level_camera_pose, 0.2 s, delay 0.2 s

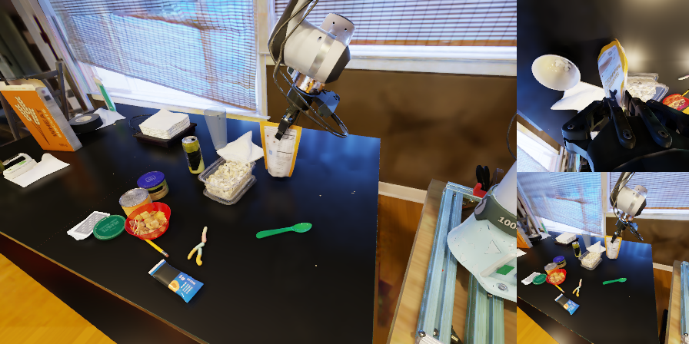R 54 356 679, -41 90 10, -40 -8 -92, 20. Camera 528, -3 60 80, 100 5 0
R514589420459590510460492408020

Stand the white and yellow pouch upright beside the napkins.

R514588418458590509461491409000
